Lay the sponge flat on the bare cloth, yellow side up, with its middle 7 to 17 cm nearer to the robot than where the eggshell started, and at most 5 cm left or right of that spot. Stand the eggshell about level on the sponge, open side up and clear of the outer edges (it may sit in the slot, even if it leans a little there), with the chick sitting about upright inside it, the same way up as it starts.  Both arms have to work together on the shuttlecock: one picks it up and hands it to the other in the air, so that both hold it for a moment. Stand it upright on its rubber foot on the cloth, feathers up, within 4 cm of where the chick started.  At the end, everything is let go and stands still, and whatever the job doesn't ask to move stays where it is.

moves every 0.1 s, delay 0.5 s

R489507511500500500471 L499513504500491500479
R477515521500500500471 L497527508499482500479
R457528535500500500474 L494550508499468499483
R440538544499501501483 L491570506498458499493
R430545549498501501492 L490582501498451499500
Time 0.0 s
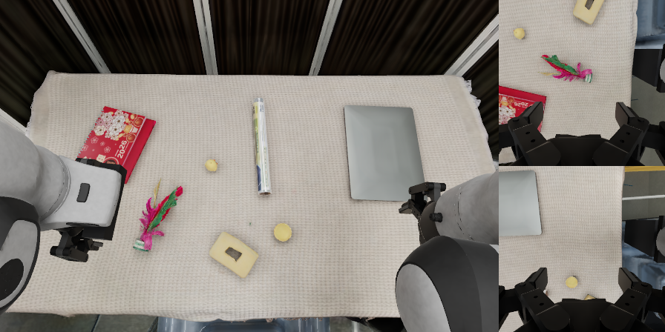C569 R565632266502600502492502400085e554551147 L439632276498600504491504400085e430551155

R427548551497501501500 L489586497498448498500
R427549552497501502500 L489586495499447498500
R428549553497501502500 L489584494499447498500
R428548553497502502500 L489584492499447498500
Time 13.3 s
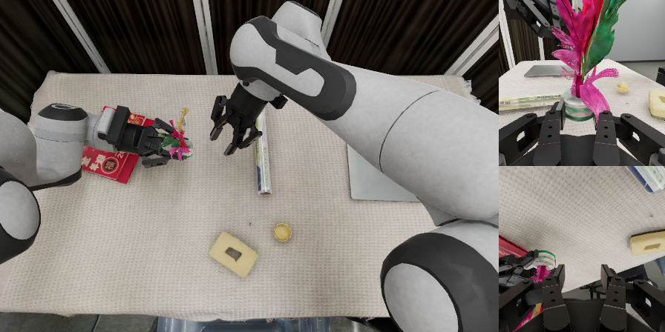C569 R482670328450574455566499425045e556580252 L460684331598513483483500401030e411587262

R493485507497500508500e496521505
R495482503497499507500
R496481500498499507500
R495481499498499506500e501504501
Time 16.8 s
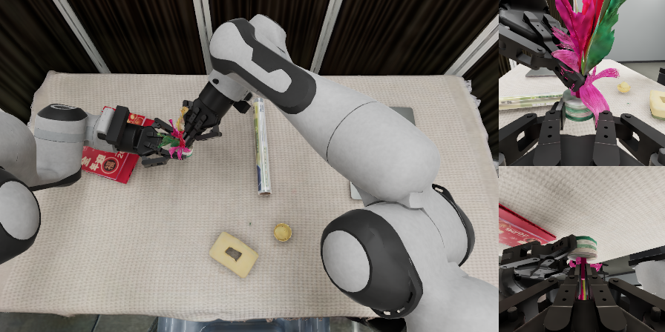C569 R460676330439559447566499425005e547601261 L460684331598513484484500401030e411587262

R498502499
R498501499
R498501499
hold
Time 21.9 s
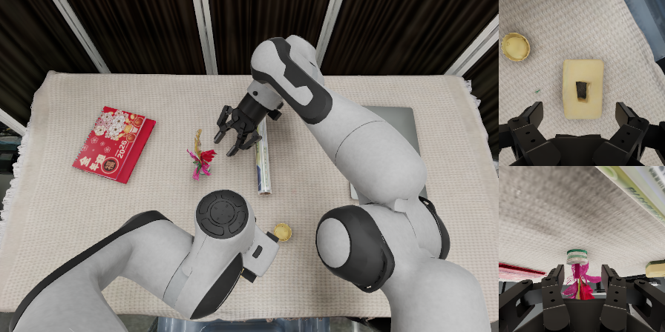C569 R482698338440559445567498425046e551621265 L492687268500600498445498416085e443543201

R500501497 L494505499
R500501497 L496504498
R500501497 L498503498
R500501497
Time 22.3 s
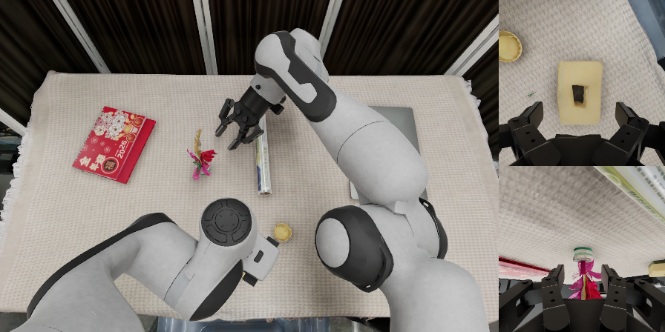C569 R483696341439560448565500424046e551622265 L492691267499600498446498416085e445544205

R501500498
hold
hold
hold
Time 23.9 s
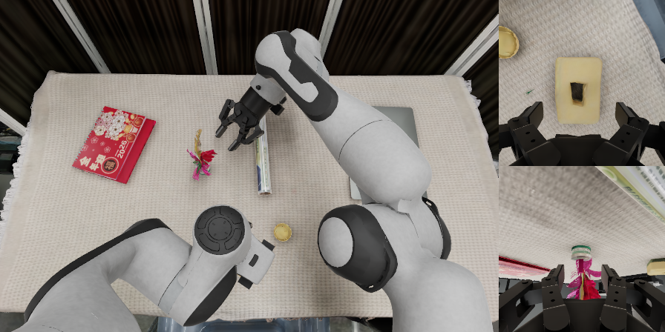C569 R483695340439559447566500424046e551621265 L490692267500600500446500416085e445544205

hold
R517495498 L504511504
R534489495 L507522507
R559480495 L507535506
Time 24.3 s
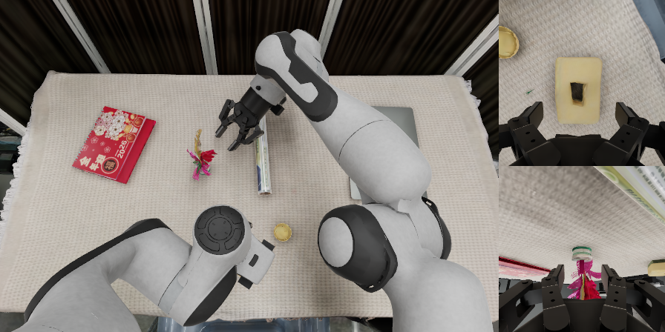C569 R483696341439559447565500424046e552621265 L490692267500600500446500416085e445544205

R578473495 L507544503
R589468495 L504544500
R591465492 L502540498
R588465491 L501529497
R584466493498498499500 L501520496
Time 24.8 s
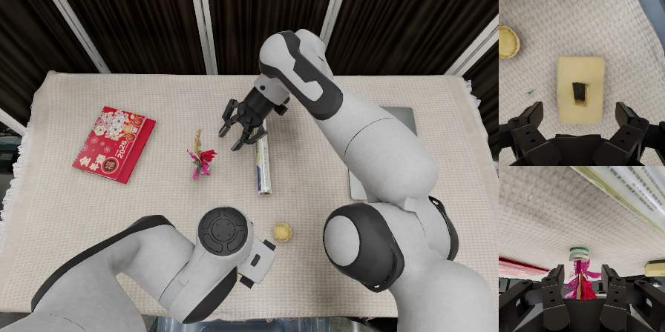C569 R488695341439559448565501424046e555618265 L491694268499600502445501416085e445545209

R568471497498498500500 L502510498
R553477501498498500500 L503504500
R529486503 L503500501501501500460
R511494503 L502499502501501500460
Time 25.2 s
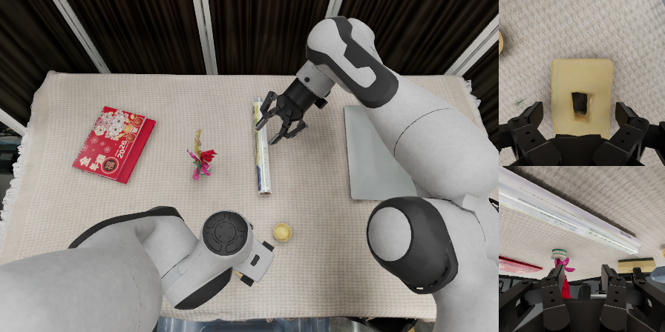C569 R514686342438560450564502423046e567609263 L491706268500600500446500416085e447549223

R499501503 L501499501501501500460
R495504502499497501500 L501500501501501500460
R496504502 L501500501501501500460
R497503502 L501500500500500500460
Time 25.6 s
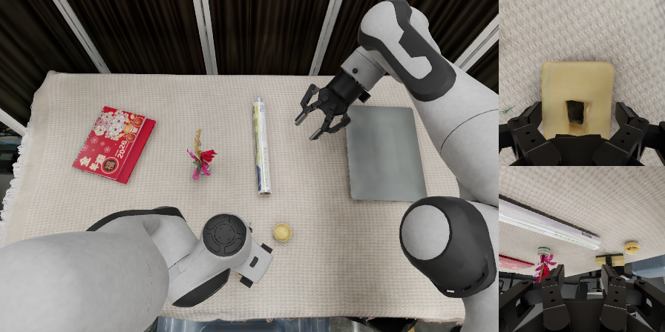C569 R537678341438560449564501423046e576605261 L491710267500600499446499416083e448552227

R499502504 L498488497500500500460
R502499507 L496476493
R505494509 L518464488500489501490
R507490509502502499500 L536456483500480502490
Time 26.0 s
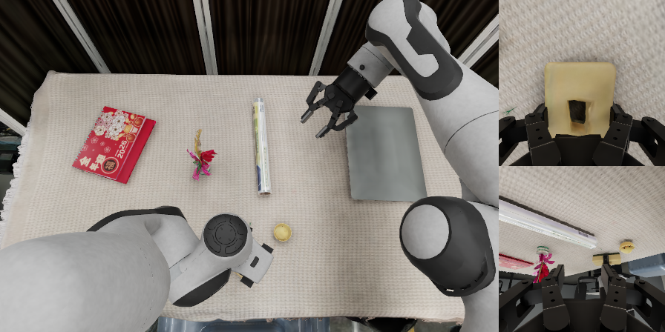C569 R539676341439560449564500423046e576606261 L491710267500600500445500416062e449552227

R506490507 L559463477500470503490
R503493504 L577473474500463503490
R499498501 L573485474499465502490
R498501499 L563495477497469502490
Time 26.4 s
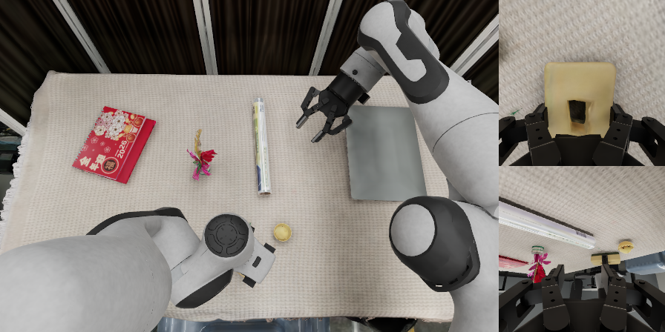C569 R537679339439558445566499425046e574610262 L493708267502600500447501415062e449551225

R497502498 L536501487497479502490
R498501498 L515505496497488503490
R499501498 L501505502497494503490
L495504503498497503490
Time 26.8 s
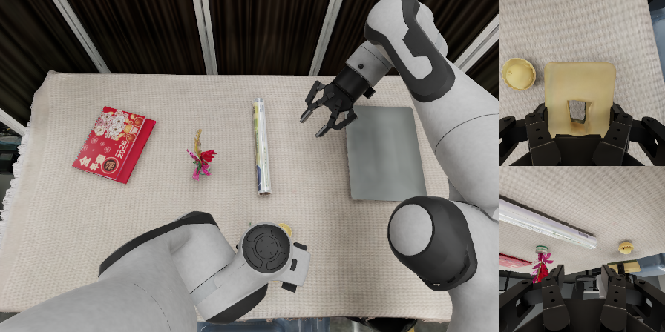C569 R539677342439559448566501425046e574611262 L511698262502600502473503404062e451548217

L495502502498498503490
L496500500499499503490
L497500500
hold
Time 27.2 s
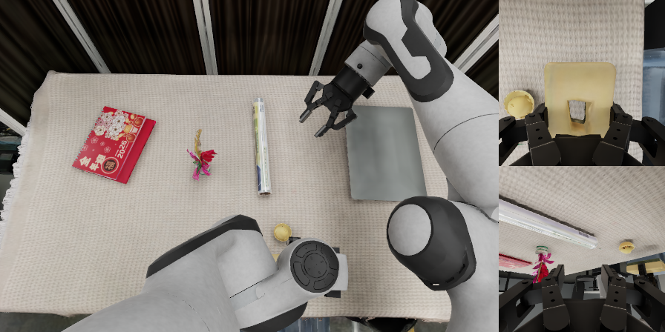C569 R538677342439559447565500424046e574611262 L524697257502600502493502400062e456549217

hold
R500498501
R500498501
R500498501
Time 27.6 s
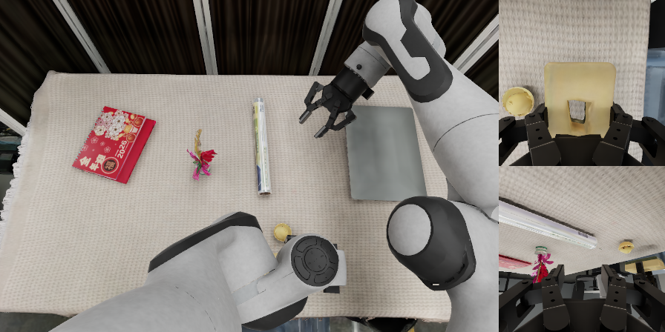C569 R538677341439559447565499424046e574611262 L523697258501600500495501400062e456550218

R499498501
R499498501
R499499501
hold
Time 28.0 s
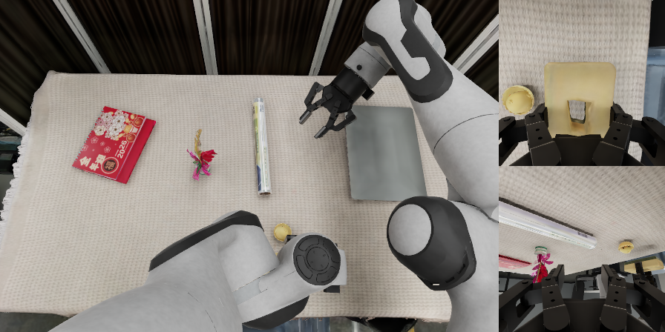C569 R538677341439559447565499424046e574611262 L523697258499600500495500400062e456550218

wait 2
L503512502
L507524504
L506531503
L505534501
L504528499
L503521497
L504511499
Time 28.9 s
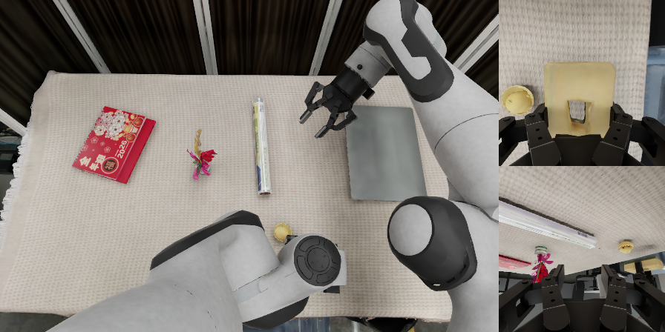C569 R538677341439559447565499424046e574611262 L523698258499600501495501400062e457551219

L505504500
L506501502501500497490
L506500502501500497490
L505500502501500497523
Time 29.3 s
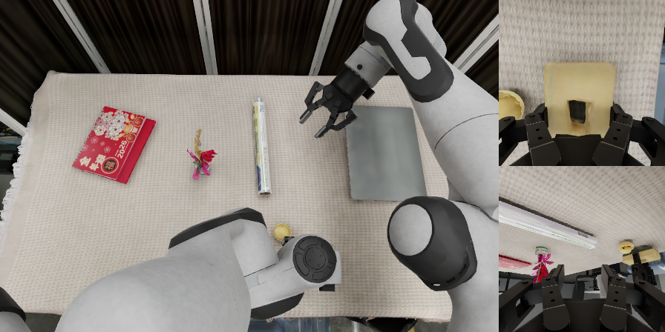C569 R538677342439559447565499424046e574611262 L522707258497600499495499400062e460554225

L505500501501500497523
L504500500501500498523
L502500499501501499516
L498491496500501500507
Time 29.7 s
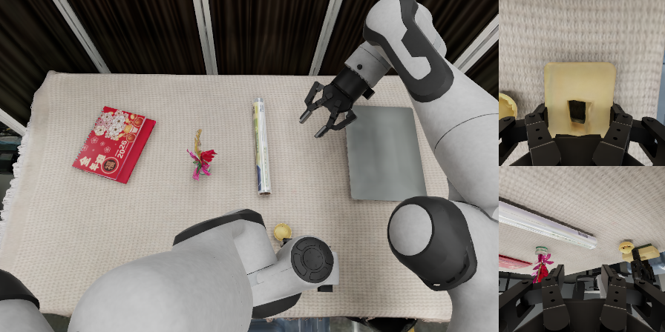C569 R538677342439559447565499424046e574611262 L522709257497600499495499400062e461556227

L493482494
L491472494
L489463494
L487452508
